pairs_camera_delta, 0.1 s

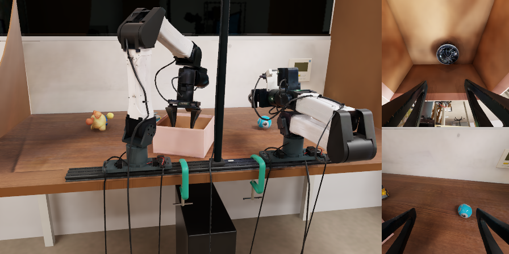R 267 -115 1185, -26 -14 96, 96 -12 25, 93. L -28 -2 1076, -8 99 9, 97 11 -24, 62. Camera 422, 0 -95 -30

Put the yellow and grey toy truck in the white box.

L: position x=+0 y=-59 z=+4 rotation rx=+3.8 ry=-3.1 rz=-2.6 grip=+31
